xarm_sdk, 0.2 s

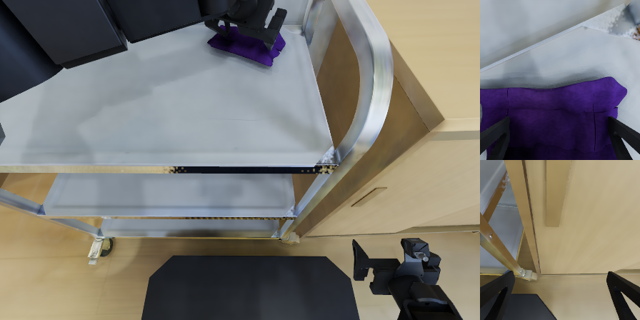R 299 -279 -213, 83 -8 -55, 0 -99 14, 99. L 682 11 25, 40 -19 -90, -43 -90 -1, 100. Base. Camera 219 27 289, 51 1 -86, 1 -100 0
right.set_servo_cartesian([299.3, -279.2, -212.7, 166.1, -55.6, 11.4])
right.set_gripper_position(843)
left.set_servo_cartesian([681.5, 11.0, 24.7, -179.6, -26.4, -25.7])
left.set_gripper_position(850)
base.move(0.0, 0.0, 0.0)

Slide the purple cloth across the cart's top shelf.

right.set_servo_cartesian([299.2, -279.0, -212.8, 166.1, -55.6, 11.3])
right.set_gripper_position(841)
left.set_servo_cartesian([684.1, 40.8, 24.4, -180.3, -26.2, -23.9])
left.set_gripper_position(845)
